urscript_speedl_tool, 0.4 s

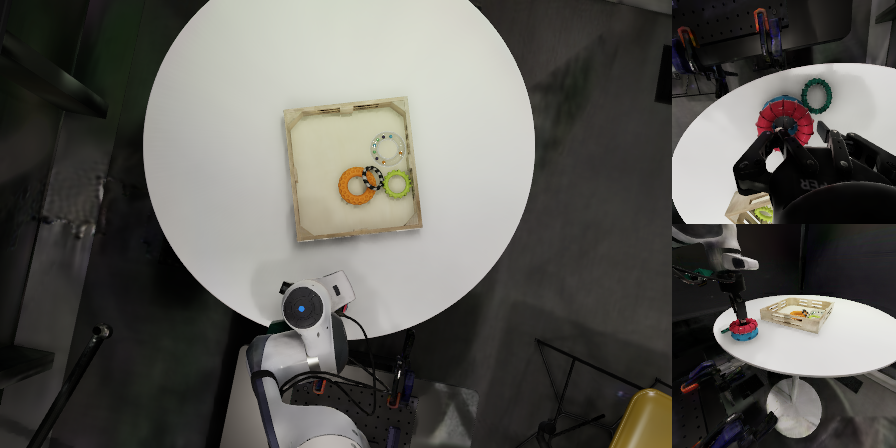R -51 1438 -75, 0 100 -1, -93 1 36, 55. Camera 1479, 0 100 6, 100 0 0

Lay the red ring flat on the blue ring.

speedl(in_tool([0.001, -0.001, -0.001, 0.00, 0.00, 0.00]), a=5)
rq_move(96)
